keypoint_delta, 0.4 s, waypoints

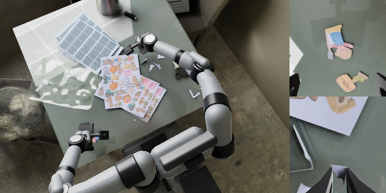R -3 1349 594, 1 100 0, -46 0 89, 16. L -275 1335 118, 0 100 1, 5 1 -100, 86. Camera 1391, 0 97 24, 100 0 0

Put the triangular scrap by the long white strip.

R500523500492499515506499488 L500500500500500496499500505
